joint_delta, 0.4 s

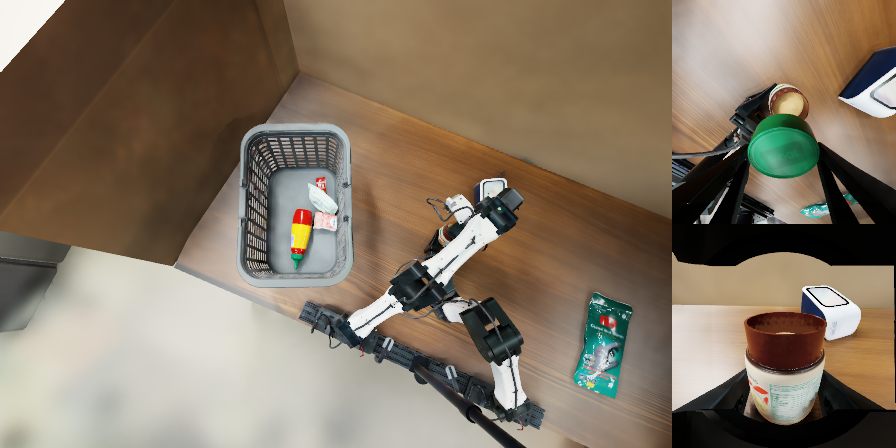R joints 51 142 56 75 44 9, 405 62 26, 98 11 -15, 11 -99 -1, 71. L joints -26 131 129 -88 0 -81, 400 57 156, 2 -1 -100, 82 -58 2, 67. Camera 92 328 1199, 17 7 -98, 41 -91 0

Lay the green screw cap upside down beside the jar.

R530425418491519527519 L500375310676472609459
